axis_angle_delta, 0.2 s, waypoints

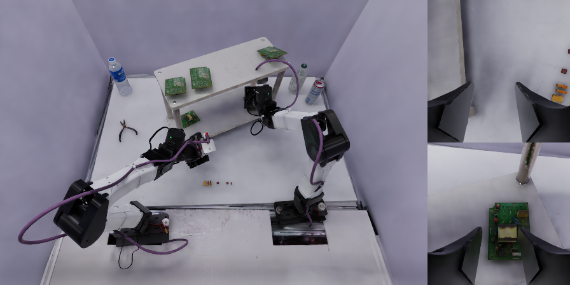R 488 -187 125, 93 5 -37, 6 -100 0, 45. L 232 55 128, 36 -77 -53, -93 -22 -31, 50. Camera -204 70 941, 50 -7 -86, -10 -99 1

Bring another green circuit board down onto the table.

right position: -0.1 -0.1 -0.2; rotation: -0.71 0.01 0.71 0.5; gripper: 4.6
left position: -1.2 0.7 -6.2; rotation: -0.52 0.76 -0.39 22.8; gripper: 5.4
